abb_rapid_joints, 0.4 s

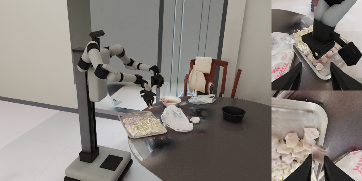R joints -56 38 -72 -104 -29 13 -66, 442 -49 86, 12 7 -99, 69 71 13, 18. L joints -13 54 -17 -115 35 8 -65, 446 64 205, 1 -95 -31, -100 -1 0, 44. Camera 906 -1659 820, -32 88 -34, 94 34 0
T_ROB_R: MoveAbsJ [-56.2,38.4,-72.1,-103.7,-29.1,12.6,-66.4], vmax, fine, tool0;
T_ROB_R: g_MoveTo 17.7;
T_ROB_L: MoveAbsJ [-13.2,53.8,-17.2,-115.1,35.1,8.2,-65.3], vmax, fine, tool0;
T_ROB_L: g_MoveTo 44.4;

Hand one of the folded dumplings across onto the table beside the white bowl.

T_ROB_R: MoveAbsJ [-55.0,46.5,-63.8,-103.3,-22.4,-12.2,-57.7], vmax, fine, tool0;
T_ROB_R: g_MoveTo 16.4;
T_ROB_L: g_MoveTo 44.5;
